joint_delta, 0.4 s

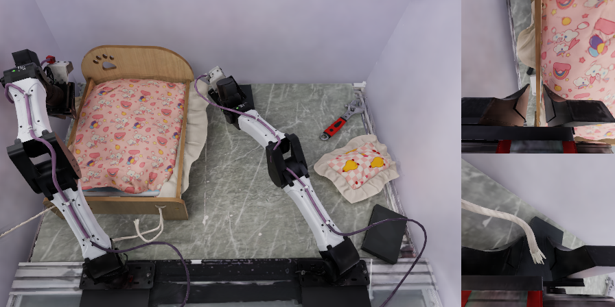R joints 29 167 146 -7 21 -22, 661 -24 31, 90 8 -43, 31 -81 49, 52. L joints 25 126 125 -65 12 23, 457 490 168, 46 -2 -89, -2 -100 1, 31. Camera -173 19 969, 52 -3 -86, -2 -100 3

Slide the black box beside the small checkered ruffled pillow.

R442447484305430492499 L500506506495498501499
